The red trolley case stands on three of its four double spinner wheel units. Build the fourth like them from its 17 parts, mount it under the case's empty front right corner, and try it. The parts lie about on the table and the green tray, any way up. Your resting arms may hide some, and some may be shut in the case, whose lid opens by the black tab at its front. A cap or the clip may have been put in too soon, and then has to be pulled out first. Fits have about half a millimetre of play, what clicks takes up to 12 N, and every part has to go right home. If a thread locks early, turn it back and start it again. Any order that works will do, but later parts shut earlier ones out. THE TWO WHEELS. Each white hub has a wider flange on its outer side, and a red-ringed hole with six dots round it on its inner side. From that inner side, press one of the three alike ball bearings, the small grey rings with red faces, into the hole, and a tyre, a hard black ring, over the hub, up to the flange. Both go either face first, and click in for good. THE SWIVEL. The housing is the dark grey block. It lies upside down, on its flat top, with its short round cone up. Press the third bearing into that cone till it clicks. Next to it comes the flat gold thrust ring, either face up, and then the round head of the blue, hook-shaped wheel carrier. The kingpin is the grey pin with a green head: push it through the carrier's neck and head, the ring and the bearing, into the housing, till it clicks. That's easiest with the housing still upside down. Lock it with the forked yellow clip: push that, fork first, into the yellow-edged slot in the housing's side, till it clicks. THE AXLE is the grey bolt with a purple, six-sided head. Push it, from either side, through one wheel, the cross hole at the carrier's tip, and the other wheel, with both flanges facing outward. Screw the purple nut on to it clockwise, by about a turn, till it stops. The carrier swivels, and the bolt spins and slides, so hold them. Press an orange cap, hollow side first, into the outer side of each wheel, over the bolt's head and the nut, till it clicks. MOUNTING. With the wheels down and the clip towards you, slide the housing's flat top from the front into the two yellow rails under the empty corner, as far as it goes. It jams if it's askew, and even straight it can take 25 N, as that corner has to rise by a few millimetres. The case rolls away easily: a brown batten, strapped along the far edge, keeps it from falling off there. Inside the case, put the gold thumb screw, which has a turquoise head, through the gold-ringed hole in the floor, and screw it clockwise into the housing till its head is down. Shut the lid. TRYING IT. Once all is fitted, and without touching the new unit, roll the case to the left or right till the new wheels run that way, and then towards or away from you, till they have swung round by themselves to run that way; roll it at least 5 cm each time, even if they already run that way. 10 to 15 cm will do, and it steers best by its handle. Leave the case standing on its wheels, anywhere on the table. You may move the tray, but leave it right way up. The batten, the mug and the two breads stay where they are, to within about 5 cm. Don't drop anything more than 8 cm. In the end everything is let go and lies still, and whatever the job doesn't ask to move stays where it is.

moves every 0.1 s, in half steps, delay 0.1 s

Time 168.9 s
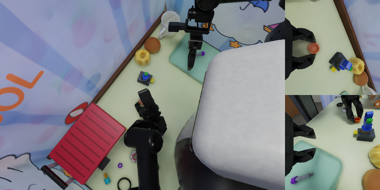C577 R560702335504586449516549585034e614603357 L498718293478584550592500540041e508656182

R533512543531476494500 Le488498497
R532512546529476495500
R534512544529476495500
R534514544529476495500
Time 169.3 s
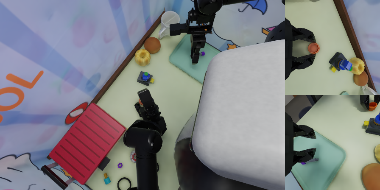C577 R566704345514595471502529596034e615600358 L498718293478584550592500540041e507655182

R523508523518484497500
R522508519515486496500
R522510526518486497500e500486503
R524508525518486497500e498486504
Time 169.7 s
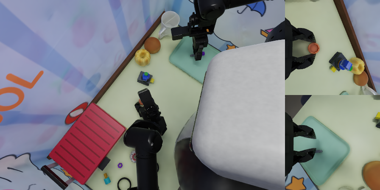C577 R571706352519597487491515599034e615599358 L498718293478584550592500540041e507655182

R513504513509492498500
R510504510508492497500
R510504513509492498500
R507504510509492498500
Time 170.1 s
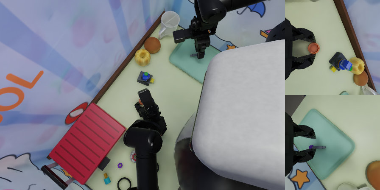C577 R573707355521598495486508599034e615598358 L498718293478584550592500540041e507655182

R512504509507494500500
R509506506504494499500
R510504507506494498500
R509504506506496498500
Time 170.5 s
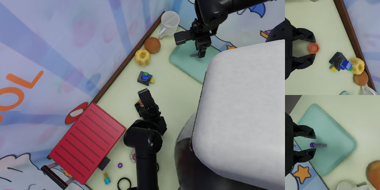C577 R575708358521598502482502598034e616597358 L498718293478584550592500540041e507655182

R508504504504496499500
R507504502
R504502499
R502502496 Le490498497
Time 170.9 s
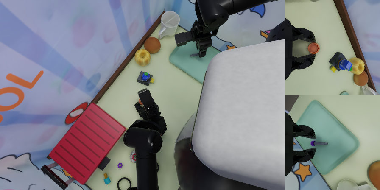C577 R575708359521598504480500598034e616597358 L498718293478584550592500540041e506655182

R502500496 Le490498497
Re494494505
hold
hold
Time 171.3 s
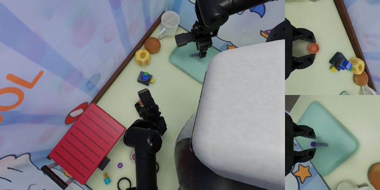C577 R576708358522598504480500598034e616597358 L498718293478584550592500540041e506655182

hold
hold
hold
hold
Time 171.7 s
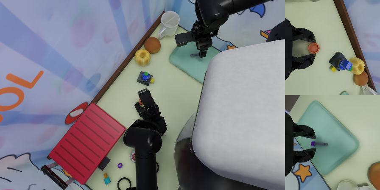C577 R576708358522598504480500598034e616596358 L498718293478584550592500540041e505655182

hold
hold
R500522503502502499500 L500500500500500500514
R499542506502504499500 L500500500500500500514
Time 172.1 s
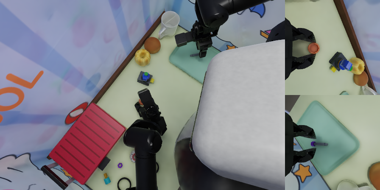C577 R575709359522598505480499598034e615598358 L498718293478584550592500540042e505655182

R502546499 L500500500500500500512
R505538496 L501498502503500500505
R502522496499500498465 L503478500
R502508496497500500465 L503460498
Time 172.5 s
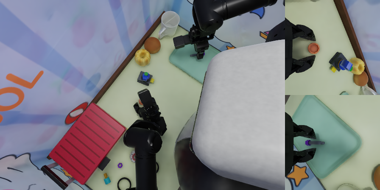C577 R576717359522597505482499598025e614601358 L499717292478584550592501540053e505655182

R500502497498500501475 L500464503
R500500500500500500487 L505474496
R500500497500500500487 L510480487
R499500498500500500487 L512482486
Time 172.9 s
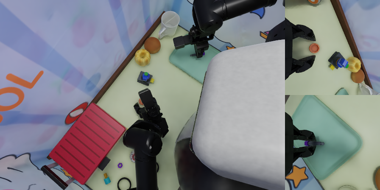C577 R576717359522597504482500598013e614602358 L500711291478583551592500540053e507655181

L506486488
Re494492505 L504490489
Re492490506 L506492491
L504492492
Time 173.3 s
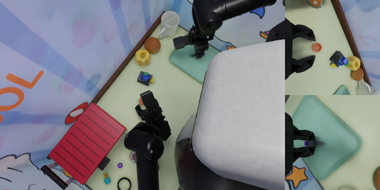C577 R575717359522597504482500598013e614601358 L501709289478583551592500540053e508655179

L505492494
L504492492
L505492494
L502496496
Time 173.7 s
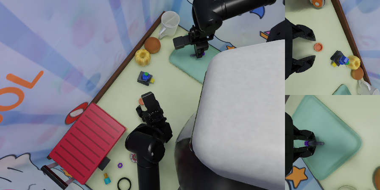C577 R575717359522597504482500598013e613601358 L502708287478583551592500540053e508655178

hold
hold
hold
hold
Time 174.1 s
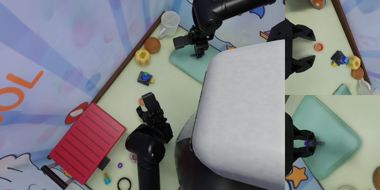C577 R575717359522597504482500598013e613600358 L502708287478583551592500540053e509654177

R492472493 L498498481500496490528
R485444487501502502490 L495498461498492481528
R473434488502502506490 L489500450497488480522
R457454477503504508490 L491500452497488480509
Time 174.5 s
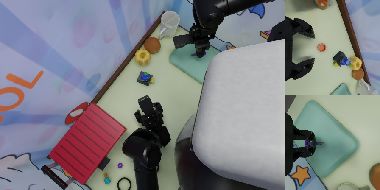C577 R574708356521598504483500599013e613599359 L502707281485586549589490544079e509653173

R445476464504506509490 L492500453499490478500
R436486453503506510490 L489498453499490478500
R461492469502504506490 L490500467497492487500
R461492469502504506490 L490500467499492488500
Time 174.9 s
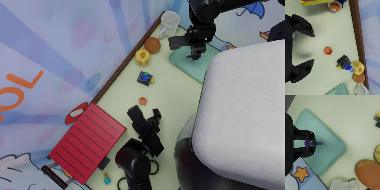C577 R564704349516598506487496599013e610602359 L501707273494588548584479549081e510650166

R449488463503506508490e475512507 L497500460498492481500
R439488451502506509490e468512507 L491500449497490480500
R461492472502504506490 L490502464499492488500
R463492468502504506490 L494504459499490488500
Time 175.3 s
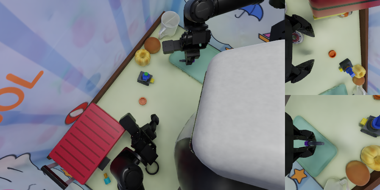C577 R554702342512599508492493599013e605605360 L501707265502588547578469554081e510647159

R452488461503506508490 L500500447498488484500
R441486447502504509490 L495502434497488482500
R462492466502502506490 L496502455499492488500
R462492464500502510490 L497504450496490495500
